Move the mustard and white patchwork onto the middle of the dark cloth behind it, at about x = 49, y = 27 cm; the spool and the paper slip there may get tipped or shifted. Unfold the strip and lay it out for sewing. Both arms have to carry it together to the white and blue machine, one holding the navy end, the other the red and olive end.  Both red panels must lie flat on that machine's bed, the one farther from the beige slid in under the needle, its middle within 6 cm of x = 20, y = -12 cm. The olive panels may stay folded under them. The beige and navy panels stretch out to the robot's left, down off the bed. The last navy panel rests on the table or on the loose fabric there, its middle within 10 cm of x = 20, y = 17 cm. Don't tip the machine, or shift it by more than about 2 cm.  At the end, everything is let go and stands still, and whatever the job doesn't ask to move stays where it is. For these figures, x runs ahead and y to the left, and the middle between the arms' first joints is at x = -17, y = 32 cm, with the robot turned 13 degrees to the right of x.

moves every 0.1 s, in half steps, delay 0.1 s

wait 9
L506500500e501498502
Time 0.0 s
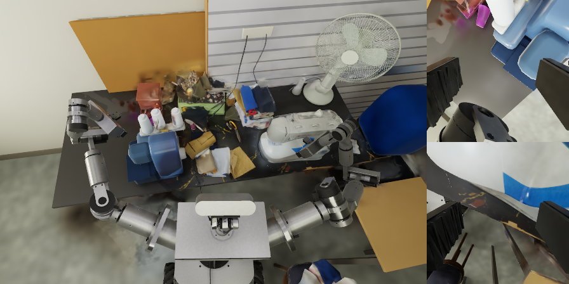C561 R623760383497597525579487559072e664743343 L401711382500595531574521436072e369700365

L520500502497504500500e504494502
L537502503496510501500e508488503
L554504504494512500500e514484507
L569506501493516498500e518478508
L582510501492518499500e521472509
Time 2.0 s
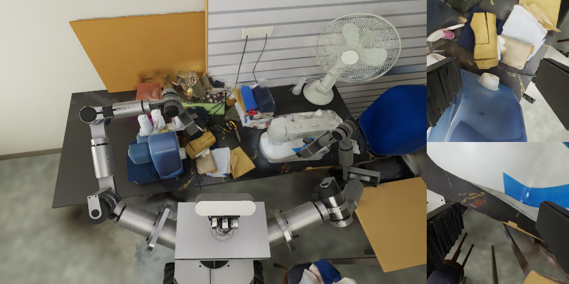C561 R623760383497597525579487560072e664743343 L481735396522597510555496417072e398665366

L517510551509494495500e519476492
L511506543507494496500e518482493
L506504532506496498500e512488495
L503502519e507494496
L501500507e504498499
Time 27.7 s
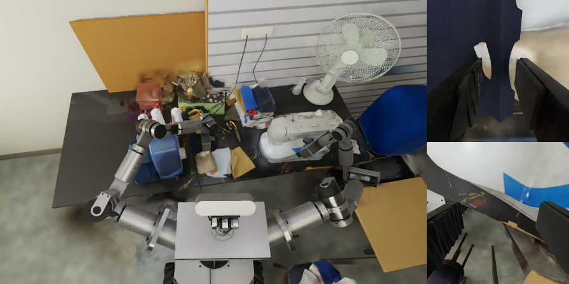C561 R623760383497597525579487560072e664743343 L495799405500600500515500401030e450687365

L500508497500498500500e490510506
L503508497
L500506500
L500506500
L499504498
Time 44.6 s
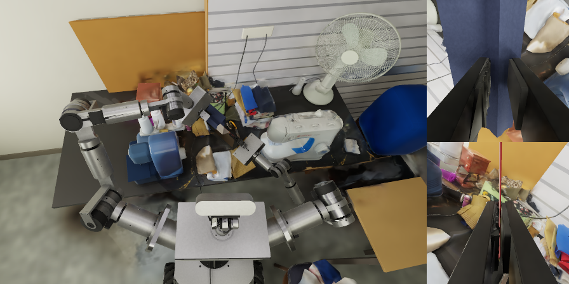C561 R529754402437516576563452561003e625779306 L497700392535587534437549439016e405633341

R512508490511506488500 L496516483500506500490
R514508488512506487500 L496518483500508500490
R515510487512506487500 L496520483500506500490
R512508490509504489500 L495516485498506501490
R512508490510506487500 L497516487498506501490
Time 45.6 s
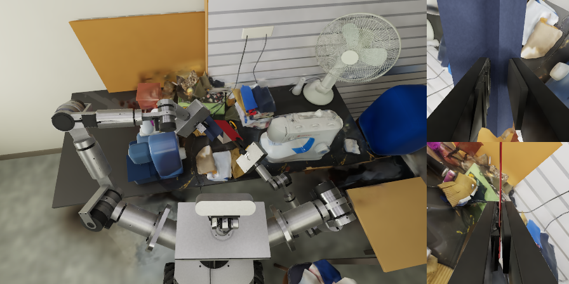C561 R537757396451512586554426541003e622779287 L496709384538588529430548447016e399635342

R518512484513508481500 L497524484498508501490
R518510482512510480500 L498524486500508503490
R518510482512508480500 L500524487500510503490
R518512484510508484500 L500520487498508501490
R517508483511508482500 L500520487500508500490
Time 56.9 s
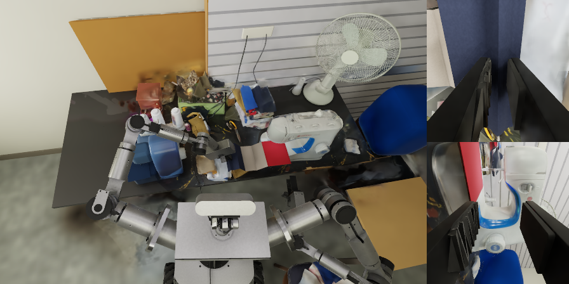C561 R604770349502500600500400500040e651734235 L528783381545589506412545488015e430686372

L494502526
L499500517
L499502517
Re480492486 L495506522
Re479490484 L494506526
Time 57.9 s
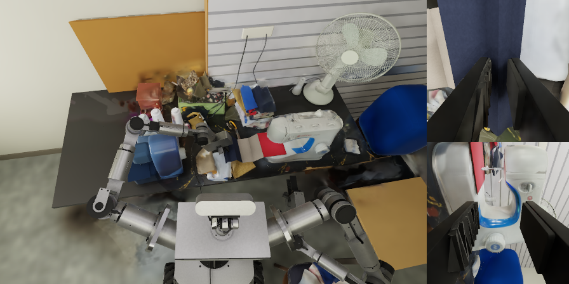C561 R605770349502500600500400500040e648732233 L525786393542590506411543487015e428691373

Re477490485 L497520497498500510490
L497518500499500508490
L498514501500500506490
L498508501
L500508500498500504490
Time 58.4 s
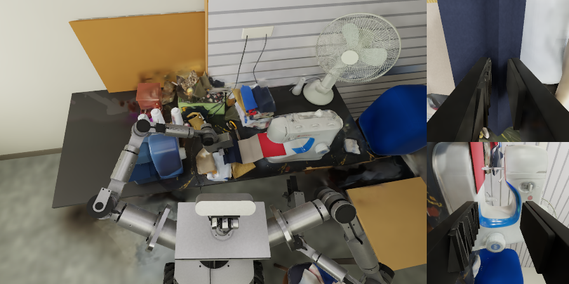C561 R605770349502500600500400500040e645731231 L524790393535594505407535487015e434693372

Re480492488 L499512498
Re478492487 L500510500500500503490
L497510500500500506490
L499510498
L500508500500500503490
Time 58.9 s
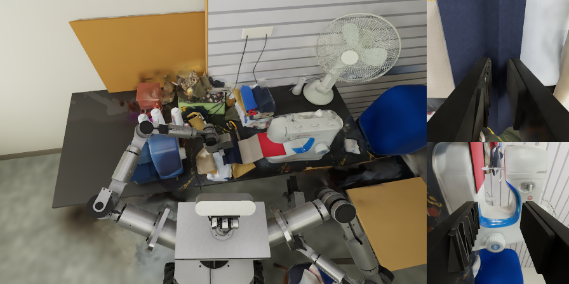C561 R605770349502500600500400500040e643730230 L523793393531595504406531486015e437695371

L500508500
Re480492488 L500508500500500503490
Re480492488 L499506498
L500504500500500503490
L500506500
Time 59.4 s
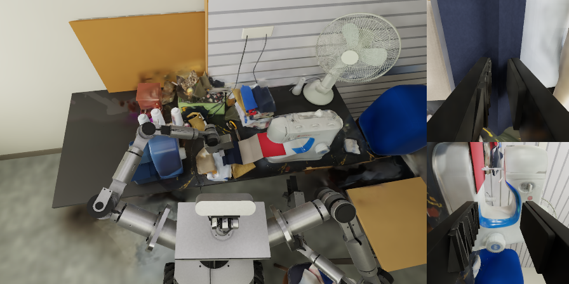C561 R604770349502500600500400500040e640730228 L523795393528596504405528486014e439696371

L502506499
L500506500498500501490
Re481494490 L498504501
Re478492490 L500504500500500503490
L499506498
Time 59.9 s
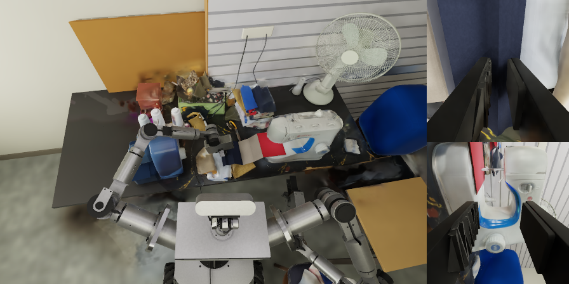C561 R604770349502500600500400500040e639729228 L523796393526596504405526486014e440697370

L500506497
L500504500
L498504501500500503490
Re482494492 L498504501
Re484494493
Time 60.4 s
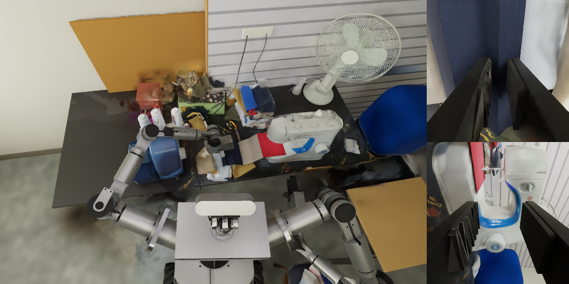C561 R604770349502500600500400500040e638729227 L523797393524597504404525486014e442697370

hold
hold
hold
hold
hold
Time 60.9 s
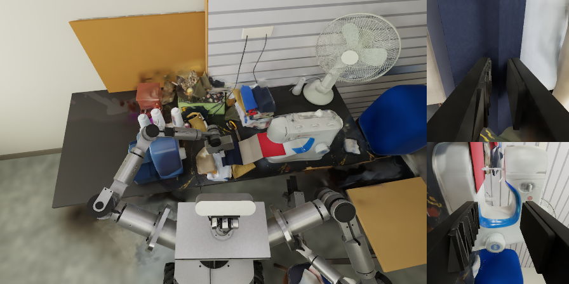C561 R604770349502500600500400500040e636728226 L523797393524597504404524486014e442697370

hold
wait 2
L500502500500500500514
L500502500500500500512
hold
hold
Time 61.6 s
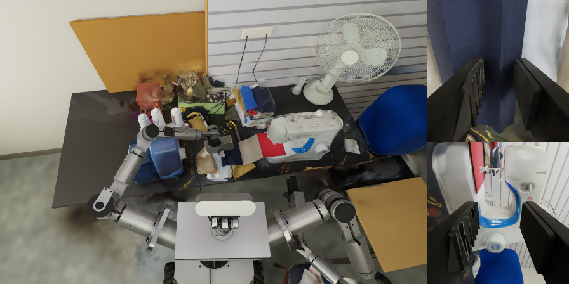C561 R604770349502500600500400500040e636728226 L523797393524597504404524486027e442697370

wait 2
L497488500
L493476498
L493474498
L494472500
L494472500
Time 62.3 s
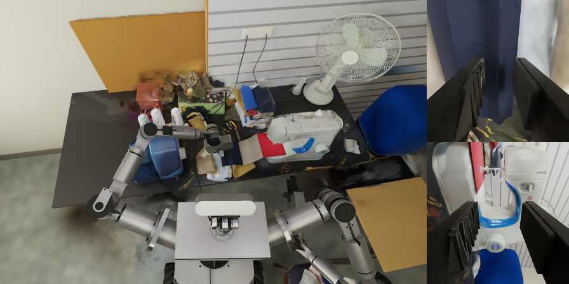C561 R604770349502500600500400500040e636728226 L521794393524597503404524487026e440695370

L494472500
L494472500
L494472500
L494472500
L494474500
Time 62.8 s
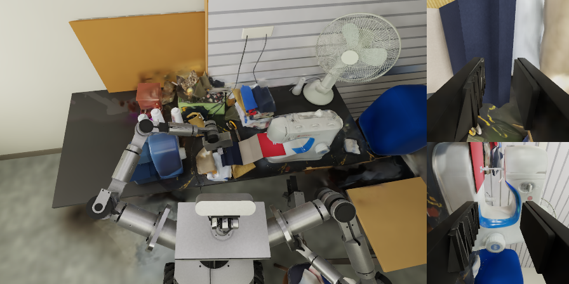C561 R604770349502500600500400500040e636728226 L520787392524597503404524487026e437690371

L494474500
L494472500
L494472500
L494472500
L494472500
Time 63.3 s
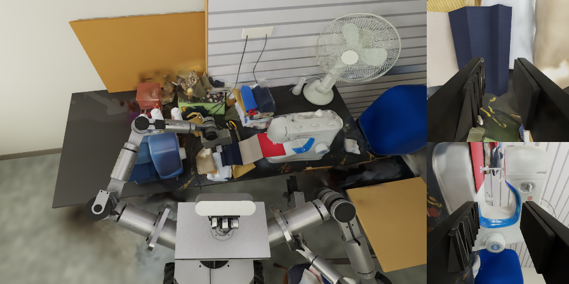C561 R604770349502500600500400500040e636728226 L518779392524597504404524487026e435685371

L494472500
L496482501
L500496503
hold
hold
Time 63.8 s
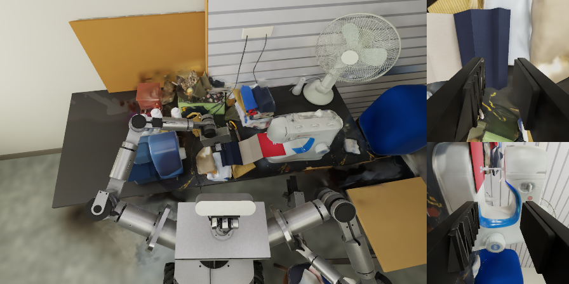C561 R604770349502500600500400500040e636728226 L517775392524597504404524487026e435683370

L509512474498502504500e517502496
L527542408496506514500e557506483
L532572344494508524500e596510465
L520586317496510529500e610514450
L500580334499512530500e602518447
L493552390501508520500e567514461
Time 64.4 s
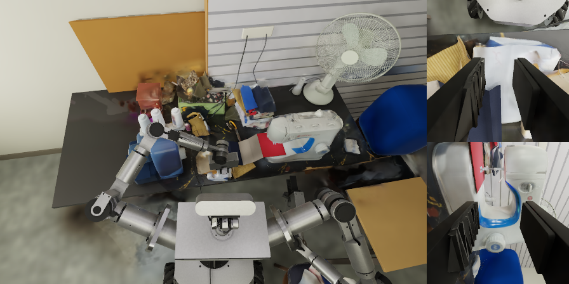C561 R604770349502500600500400500040e636728226 L521790359506600499401506491026e451685364

L496520459501504507500e525504484
L500504494
hold
hold
hold
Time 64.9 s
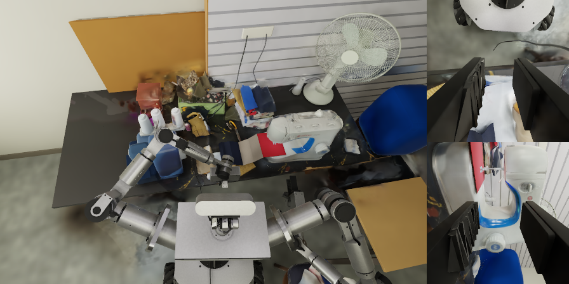C561 R604770349502500600500400500040e636728226 L520795350500600499400499494026e459687359

L500512500500500500516
L500524500500500500515
L500528500
L500528500
L500526500
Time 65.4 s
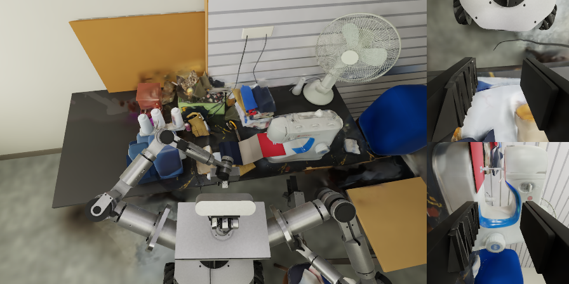C561 R604770349502500600500400500040e636728226 L521799350500600500400500493042e459689359

L500526500
L500520500
L498514504
L498512510
L498512510e492520506
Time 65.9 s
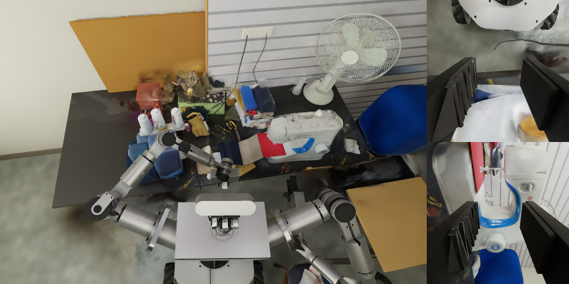C561 R604770349502500600500400500040e636728226 L521804351500600500400500493042e460693359

L498506510e491518508
L498502510
L498502513
L498502513
L498500510
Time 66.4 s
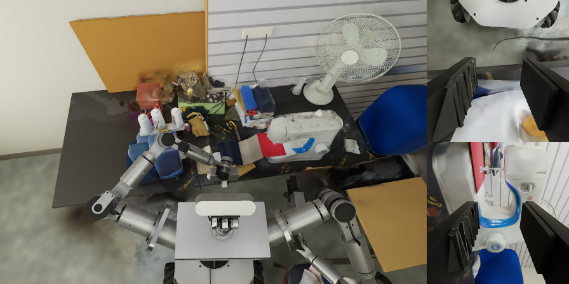C561 R604770349502500600500400500040e636728226 L520806354500600500400500494042e459695360

L497500508
L497500508
L498500504
L498500504
L500500506
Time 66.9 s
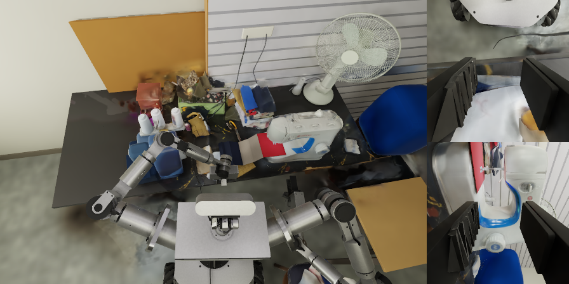C561 R604770349502500600500400500040e636728226 L520806356500600500400500494042e458696361

L500500506
L498502504
L498502504
L500500506e492510506
L498500504e492510506
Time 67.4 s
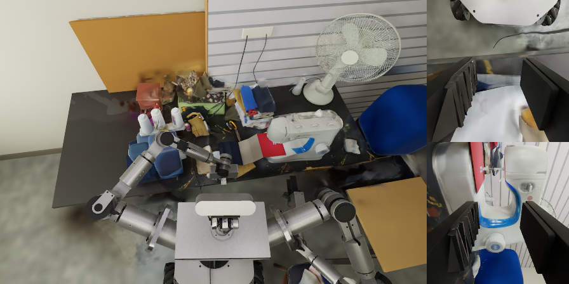C561 R604770349502500600500400500040e636728226 L520806357500600500400500494042e457696361

L500500503
L498500504
L498500504
L498500504
L498500504
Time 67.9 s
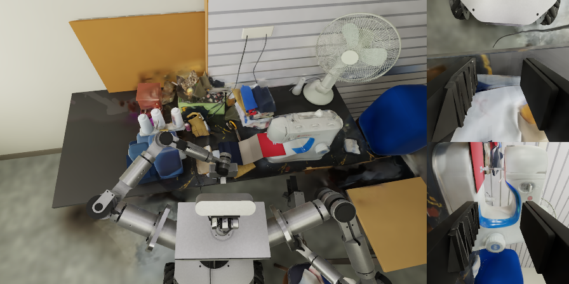C561 R604770349502500600500400500040e636728226 L519806358500600500400500494042e456697362

L500500506
L500502506
hold
hold
hold
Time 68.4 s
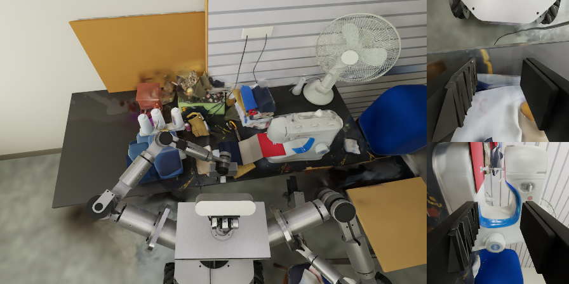C561 R604770349502500600500400500040e636728226 L519806360500600500400500494042e456697362

hold
L501490492
L504482483
L506480482
L503486492
L502484496
L500476494
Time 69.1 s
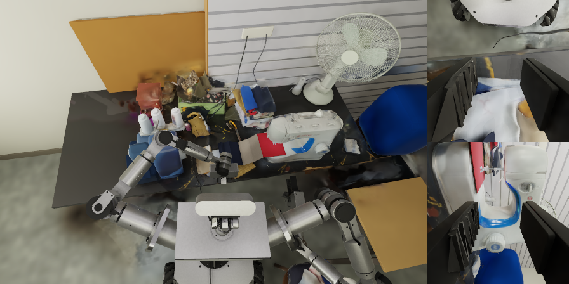C561 R604770349502500600500400500040e636728226 L519802357500600500400500494042e456695362

L502472496
L503472497
L502472496
L502472496
L502472496
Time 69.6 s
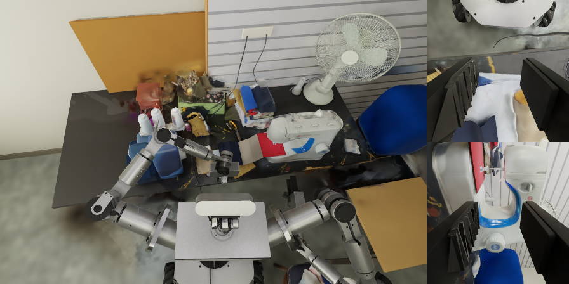C561 R604770349502500600500400500040e636728226 L520795355500600500400500494042e456690362

L502476496
L503476497
L502474499
L502472499
L502472499
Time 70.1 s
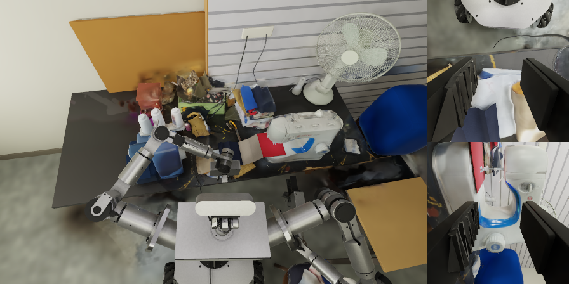C561 R604770349502500600500400500040e636728226 L520788355500600500400500494042e455686362

L502472496
L502472496
L502472499
L502476499
L502486499
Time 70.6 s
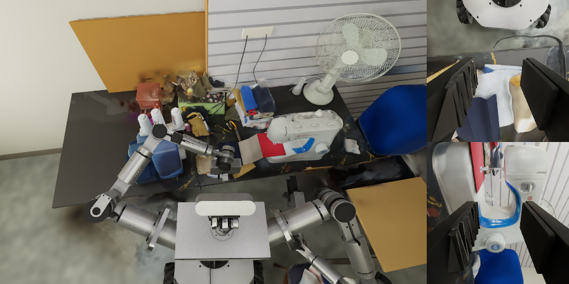C561 R604770349502500600500400500040e636728226 L520781354500600500400500494042e454682361

L500498500
hold
hold
hold
hold
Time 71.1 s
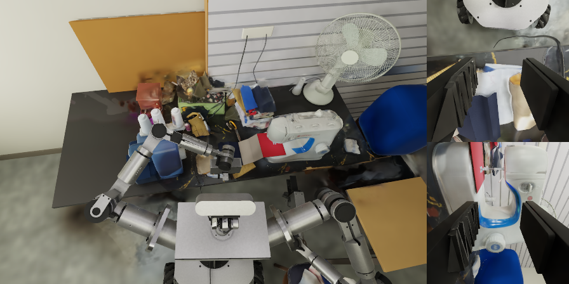C561 R604770349502500600500400500040e636728226 L520780354500600500400500494042e454681361

hold
hold
hold
hold
hold
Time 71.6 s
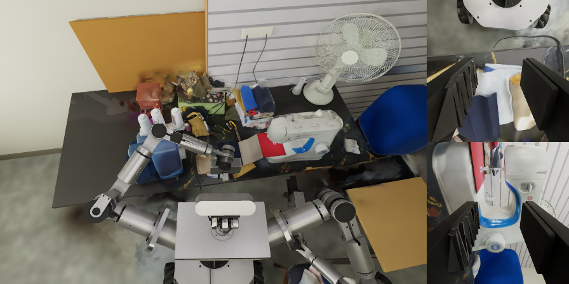C561 R604770349502500600500400500040e636728226 L520780354500600500400500494042e454681361

hold
hold
hold
hold
hold
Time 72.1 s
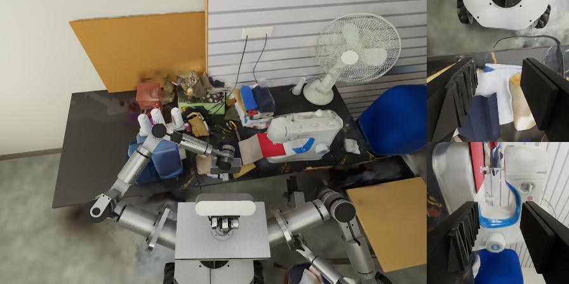C561 R604770349502500600500400500040e636728226 L520780354500600500400500494042e454681361

done
